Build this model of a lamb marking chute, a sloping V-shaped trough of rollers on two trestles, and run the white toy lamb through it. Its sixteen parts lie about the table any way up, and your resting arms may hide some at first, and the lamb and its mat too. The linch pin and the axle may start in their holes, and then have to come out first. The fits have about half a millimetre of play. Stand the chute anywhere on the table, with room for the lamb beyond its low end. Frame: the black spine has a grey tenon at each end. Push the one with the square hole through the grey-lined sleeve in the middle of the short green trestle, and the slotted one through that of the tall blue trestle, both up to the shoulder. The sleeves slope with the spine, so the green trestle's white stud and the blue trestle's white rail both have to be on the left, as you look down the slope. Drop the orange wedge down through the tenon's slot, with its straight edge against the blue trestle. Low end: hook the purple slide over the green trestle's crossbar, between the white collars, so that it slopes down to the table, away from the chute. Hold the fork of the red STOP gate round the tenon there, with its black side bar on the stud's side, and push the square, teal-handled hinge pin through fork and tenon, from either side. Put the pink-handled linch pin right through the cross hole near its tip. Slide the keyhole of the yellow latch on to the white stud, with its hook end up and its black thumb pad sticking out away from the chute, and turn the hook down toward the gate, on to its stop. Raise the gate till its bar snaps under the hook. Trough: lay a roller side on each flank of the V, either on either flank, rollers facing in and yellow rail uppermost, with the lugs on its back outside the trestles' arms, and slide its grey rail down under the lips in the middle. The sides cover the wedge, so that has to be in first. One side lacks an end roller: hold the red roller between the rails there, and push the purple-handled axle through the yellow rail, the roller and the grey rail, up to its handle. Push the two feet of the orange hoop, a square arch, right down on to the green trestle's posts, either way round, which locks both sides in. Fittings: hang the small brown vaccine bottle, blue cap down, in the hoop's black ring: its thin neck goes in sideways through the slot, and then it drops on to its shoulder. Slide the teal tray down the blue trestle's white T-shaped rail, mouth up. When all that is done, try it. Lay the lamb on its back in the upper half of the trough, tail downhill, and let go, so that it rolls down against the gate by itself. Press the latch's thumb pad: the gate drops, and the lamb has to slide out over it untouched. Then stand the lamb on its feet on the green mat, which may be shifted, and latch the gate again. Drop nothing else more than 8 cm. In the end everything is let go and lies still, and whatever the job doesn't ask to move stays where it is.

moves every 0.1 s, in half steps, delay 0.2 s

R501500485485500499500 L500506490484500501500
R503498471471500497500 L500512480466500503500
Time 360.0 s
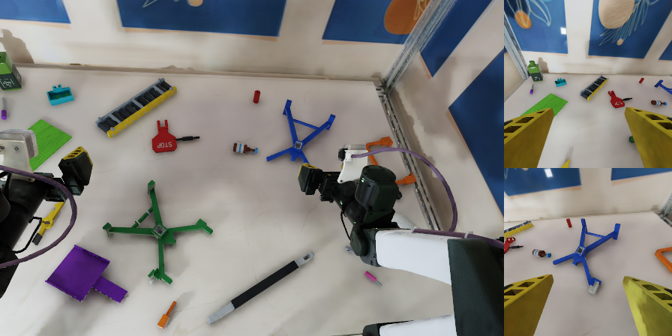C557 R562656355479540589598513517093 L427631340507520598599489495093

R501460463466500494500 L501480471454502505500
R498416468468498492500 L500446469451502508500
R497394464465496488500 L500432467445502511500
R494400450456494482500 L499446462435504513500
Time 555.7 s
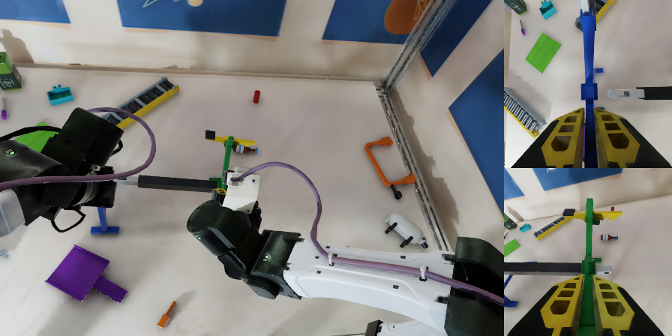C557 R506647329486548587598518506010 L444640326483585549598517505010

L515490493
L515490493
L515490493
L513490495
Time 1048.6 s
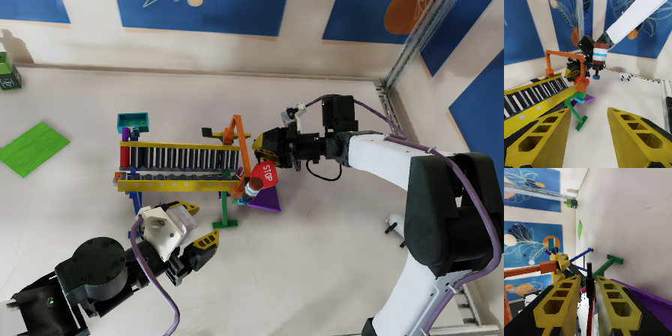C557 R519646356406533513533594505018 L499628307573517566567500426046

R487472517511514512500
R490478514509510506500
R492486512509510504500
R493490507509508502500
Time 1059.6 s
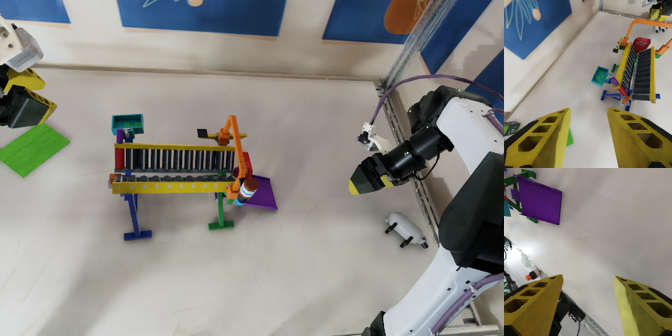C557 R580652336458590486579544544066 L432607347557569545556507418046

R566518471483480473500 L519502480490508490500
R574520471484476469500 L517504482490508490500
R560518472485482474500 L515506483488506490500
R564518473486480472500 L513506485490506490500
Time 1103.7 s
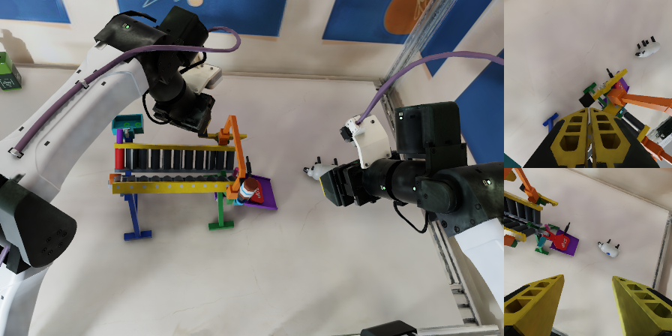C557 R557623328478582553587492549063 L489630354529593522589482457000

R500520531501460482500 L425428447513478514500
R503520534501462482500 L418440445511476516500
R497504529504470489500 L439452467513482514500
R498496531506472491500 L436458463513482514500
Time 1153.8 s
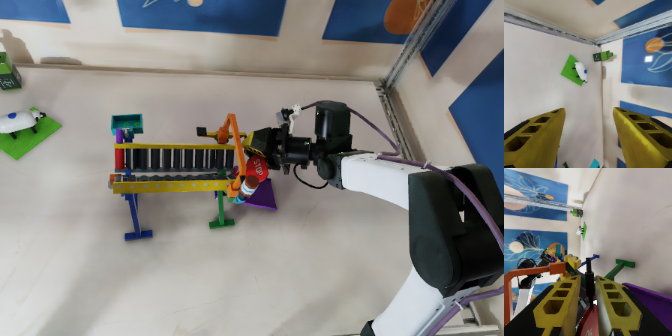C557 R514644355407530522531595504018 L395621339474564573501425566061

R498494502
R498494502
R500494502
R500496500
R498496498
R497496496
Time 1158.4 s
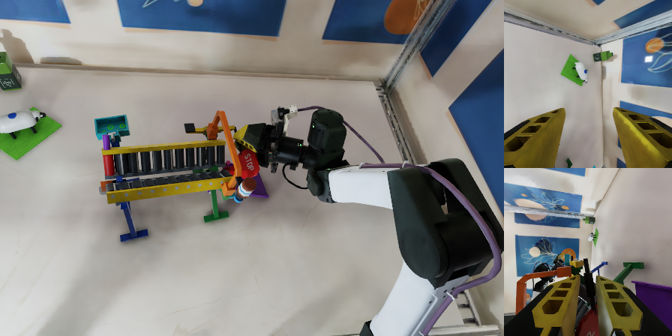C557 R508641357406516529517599503019 L395621339474564573501425566061

R500490502
R500486502505500503500
R500486502505500503500
R500486502505500503500
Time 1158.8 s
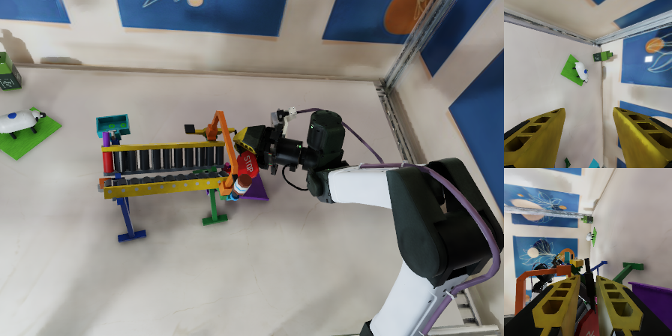C557 R508642356406516529517598502019 L395621339474564573501425566061

R504506497499496496500
R507524493496494491500
R509528492494492489500
R510528490495486483500
R510526490494480479500
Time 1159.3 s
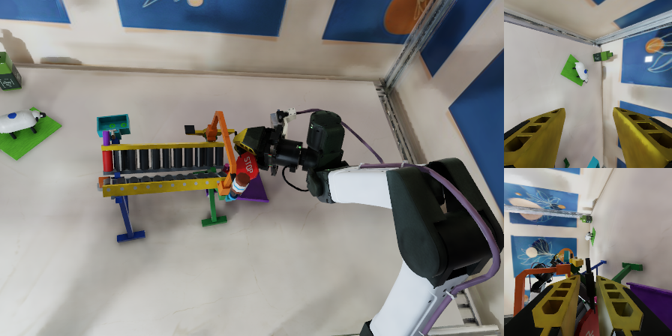C557 R509644356406519527520598503019 L395621339474564573501425566061

R514518497495478476500
R518510507497480476500
R516496519500484480500
R517486533503490483500
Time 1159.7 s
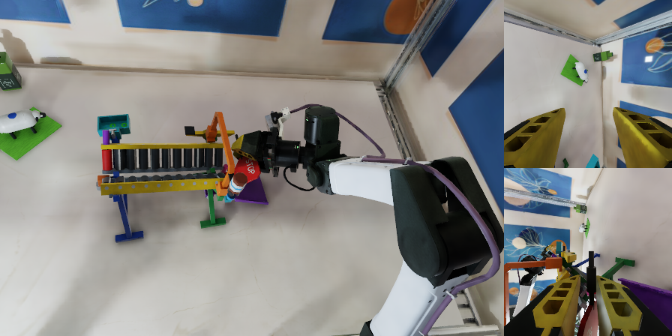C557 R508645354405527516528595509019 L395621339474564573501425566061

R520488529500496488500
R521490522497502493500
R522492518495506495500
R520492519495506497500
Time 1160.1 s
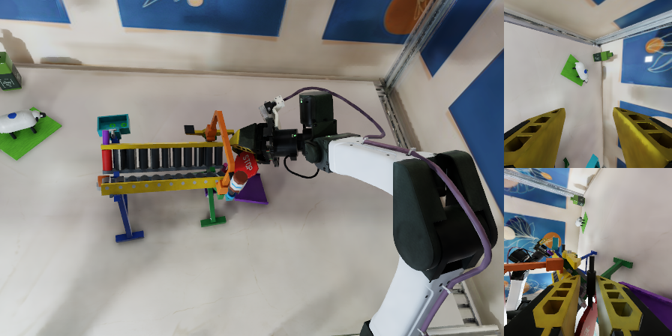C557 R507644356406532510533593515019 L395621339474564573501425566061

R518490519495506497500
R518490519494506499500
R515492515494506499500
R510500508494504499500
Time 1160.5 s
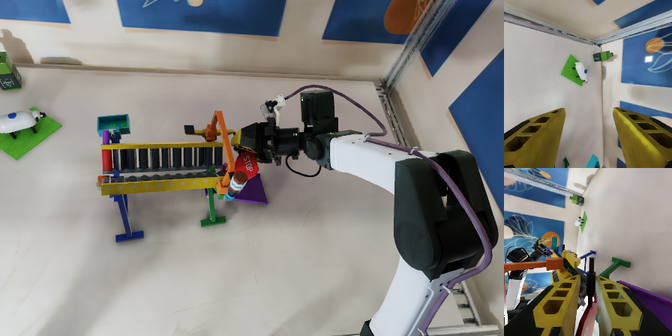C557 R509644357406533511534593515019 L395621339474564573501425566061

R502502502494502499500
hold
hold
hold
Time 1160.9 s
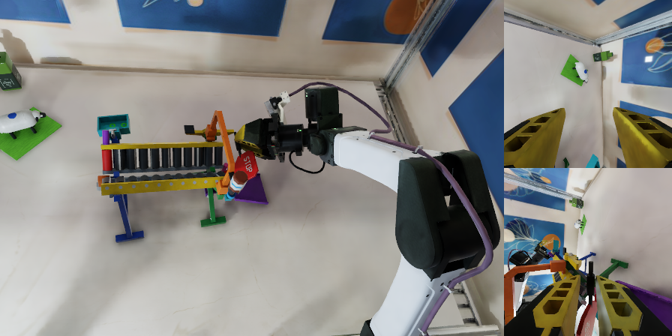C557 R510643358406533512535593513019 L395621339474564573501425566061

R494500499493504497500
R489500498489508496500
R484494499491508498500
R482488499498506498500
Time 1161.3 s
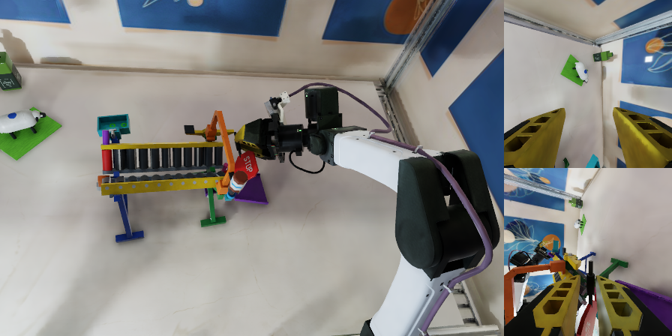C557 R510643358407534512535593510019 L395621339474564572501425566061

R477484496
R477480496506500499500
R477478496508500500500
R484476499510500500500
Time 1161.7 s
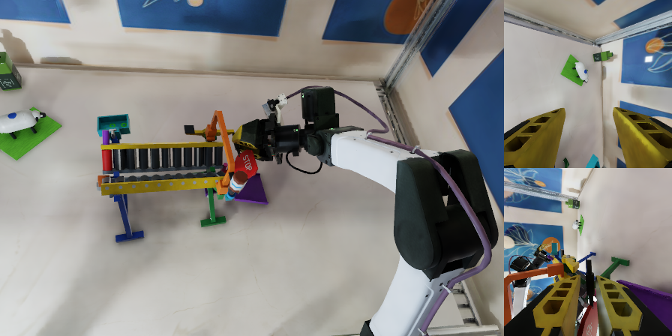C557 R508644357407535512536593505019 L395621339474564572501425566061

R488478502510500500500
R493478503510502500500
R493478503510502500500
R493478503510502500500
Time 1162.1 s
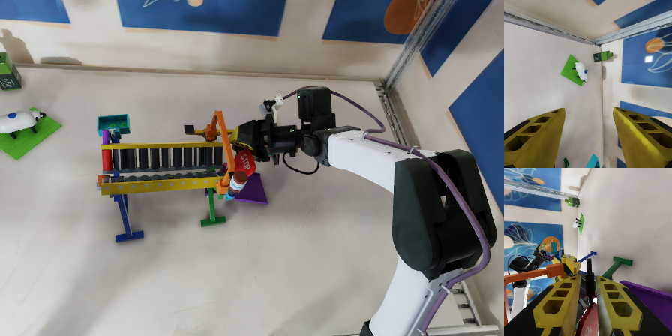C557 R507644357407536511536593505019 L395621339474564572501425566061

R493478503510502500500
R493476503511500502500
R494476503511500502500
R496476503509500502500
R499476504509500502500
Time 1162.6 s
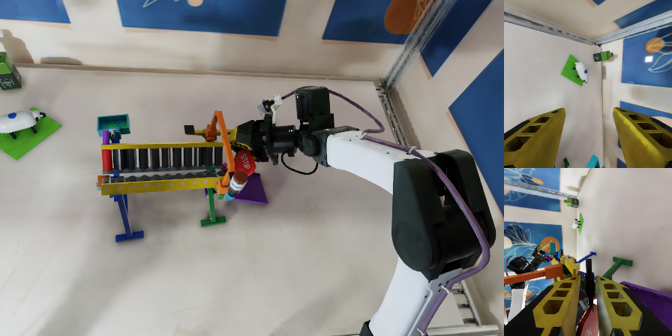C557 R506644357408536511537593505019 L395621339474564572501425566061

R499478504509500502500
R501482504507500503500
R500484502507500503500
R500486502505498503500
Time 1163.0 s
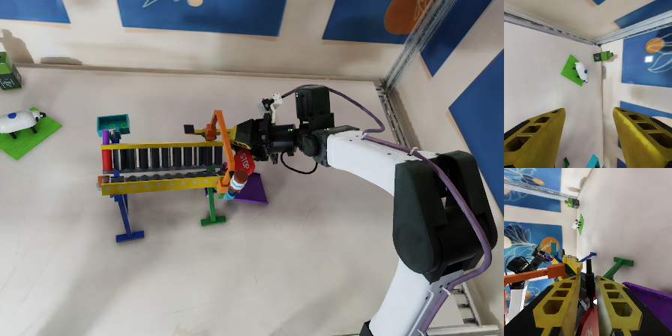C557 R506643357408537513538592507019 L395621339474564572501425566061

R500488502505498503500
R500488500
R500488500
R500490500
R500490500
R498490498
R498490498
R498490498
R498490498
R498492498
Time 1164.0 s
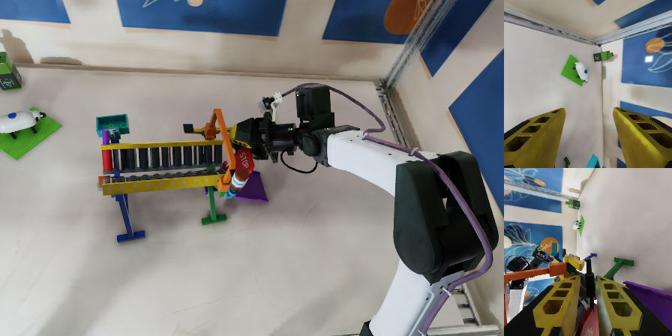C557 R506642357408536513537592508019 L395621339474564572501425566061

R498492498
R498492498
R498492498
R498494498
R500494498
R498494498
R498494498
R498496498
R500496500
R500496500
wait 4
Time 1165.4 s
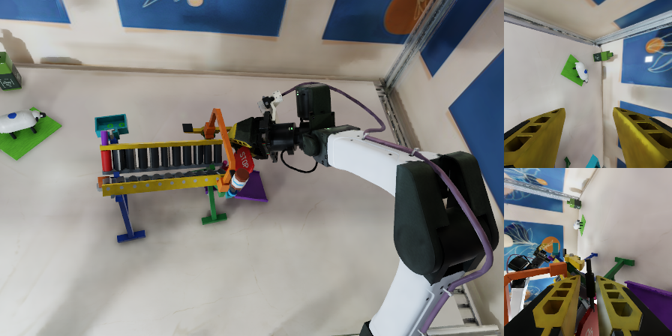C557 R506642357407535513537593508019 L395621339474564572500425566061

hold
hold
L521494492489510504460
L543486481477522507460
L564472482472536514460
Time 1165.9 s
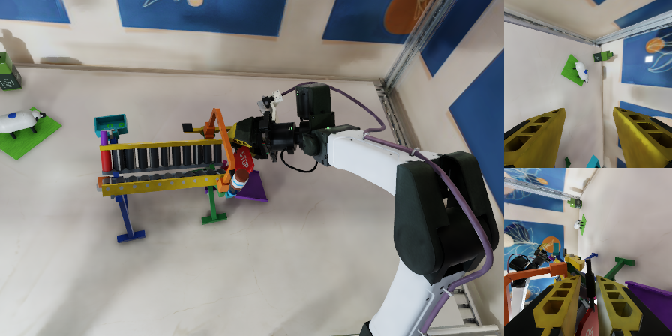C557 R506642357407535512536593509019 L395621339474564572500426567042

L577452489475546519478
L584460490478550521492
L586474490477552519500
L583488486477550519500
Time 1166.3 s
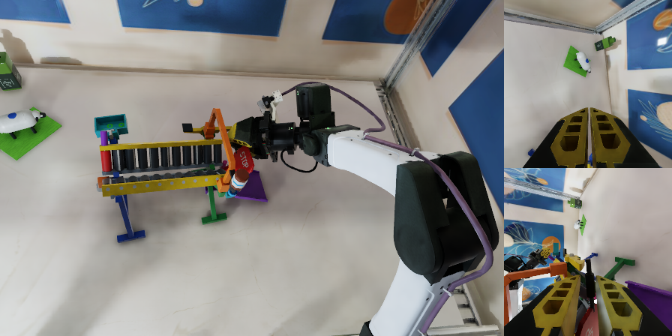C557 R506642357407535512536593509019 L406616338483571569518434573000

L581490486477550519500
L581490488479550518500
L579488489481550518500
L577490487481550518500
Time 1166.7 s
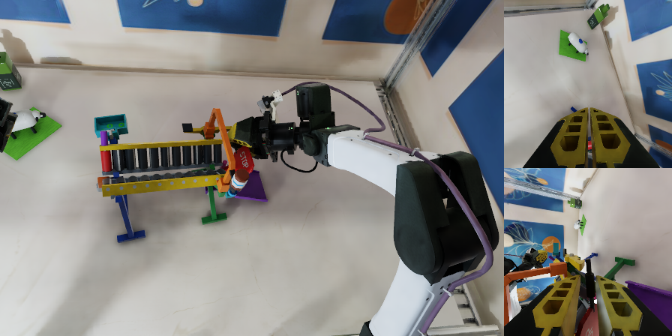C557 R506642357407535512536593509019 L419615337492577563542445572000

L577490485481548516500
L579490485481550516500
L579492485479550516500
L578494483479550516500
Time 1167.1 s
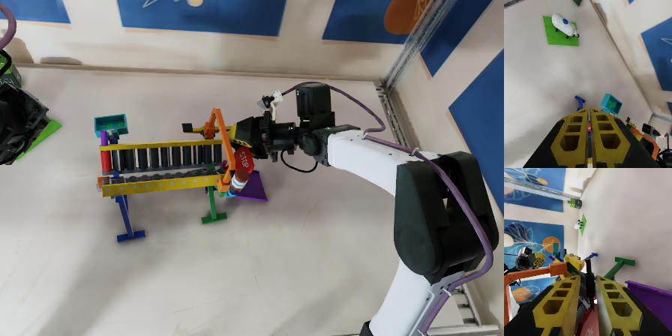C557 R506642357407535512536593509019 L431615337500582557562456565000

L578494481479550516500
L577496477479550516500
L577494477479550516500
L575496477477550517500
